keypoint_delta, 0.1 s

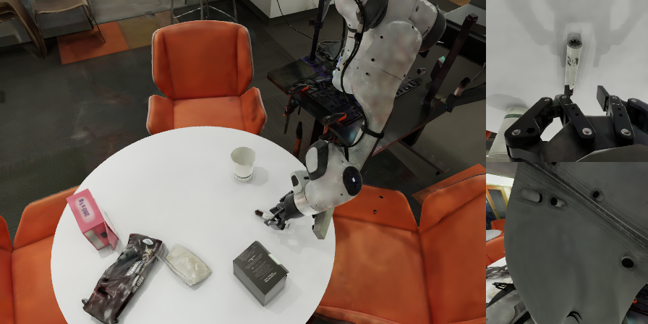R 97 926 568, -50 84 21, -42 -2 -91, 44. Camera 972, 1 76 65, 100 -1 0

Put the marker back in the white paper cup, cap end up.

R470468529551526477555529486
